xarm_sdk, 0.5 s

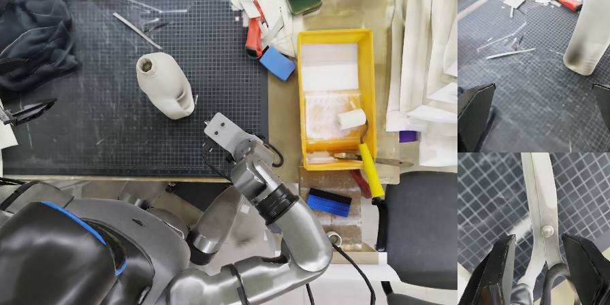R 247 -72 19, 8 26 -96, 99 -13 5, 37. L 156 276 206, 74 -29 -61, -35 -94 2, 82. Camera 230 -93 698, -2 5 -100, 50 -86 -5
right.set_servo_cartesian([246.7, -72.2, 19.2, 177.2, -15.5, 83.5])
right.set_gripper_position(383)
left.set_servo_cartesian([156.1, 275.5, 205.6, 177.7, -52.5, -18.8])
left.set_gripper_position(850)

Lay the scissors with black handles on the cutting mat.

right.set_servo_cartesian([202.6, 0.3, 8.3, 176.8, -15.5, 101.2])
right.set_gripper_position(0)
